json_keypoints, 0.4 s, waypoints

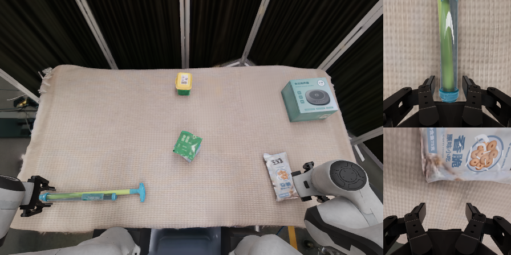R 263 -454 70, 7 -29 -96, 96 27 -1, 63. L 159 523 27, 1 -17 -99, -100 -7 0, 43. Camera 150 -5 853, 37 1 -93, 6 -100 1
{"right": {"points": [254.6, -420.1, 184.4, 222.7, -465.6, 70.3, 302.5, -443.2, 69.1]}, "left": {"points": [158.3, 543.1, 145.4, 127.8, 520.9, 27.2, 190.9, 525.2, 27.0]}}

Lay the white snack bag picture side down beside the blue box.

{"right": {"points": [258.4, -411.4, 138.5, 227.6, -452.7, 22.9, 305.4, -433.8, 23.2]}, "left": {"points": [158.2, 542.6, 145.4, 106.9, 519.1, 27.2, 211.6, 526.1, 26.9]}}
